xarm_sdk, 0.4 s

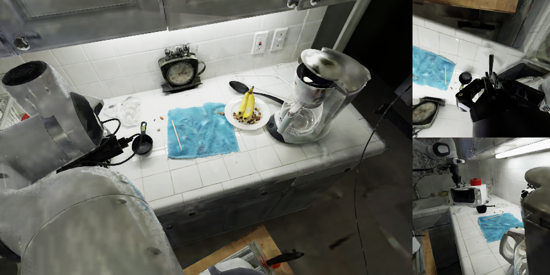R 441 112 240, 8 0 -100, -8 100 0, 14. Camera 20 -25 817, 51 -24 -83, -46 -89 -2
arm.set_servo_cartesian([440.9, 112.1, 240.0, -179.9, 4.4, -175.4])
arm.set_gripper_position(141)

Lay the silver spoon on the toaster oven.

arm.set_servo_cartesian([512.2, 240.1, 264.6, -180.0, 2.8, -152.3])
arm.set_gripper_position(1)
